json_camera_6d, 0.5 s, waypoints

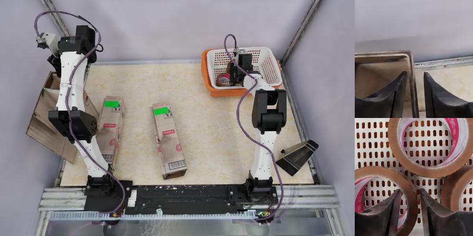R 302 -212 1149, 0 -30 95, 100 -4 -1, 26. L -457 -180 840, -91 9 41, 13 -86 49, 23. Camera 961, -3 -49 -87
{"right": {"position": [0.302, -0.212, 1.149], "rotation": [-0.037, -0.953, -0.300, 0.999, -0.036, -0.009], "gripper": 0.026}, "left": {"position": [-0.457, -0.180, 0.840], "rotation": [-0.400, -0.495, -0.772, 0.133, -0.864, 0.485], "gripper": 0.023}}

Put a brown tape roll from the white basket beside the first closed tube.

{"right": {"position": [0.302, -0.213, 1.146], "rotation": [-0.039, -0.955, -0.294, 0.999, -0.037, -0.010], "gripper": 0.000}, "left": {"position": [-0.456, -0.182, 0.836], "rotation": [-0.400, -0.503, -0.766, 0.137, -0.859, 0.493], "gripper": 0.000}}
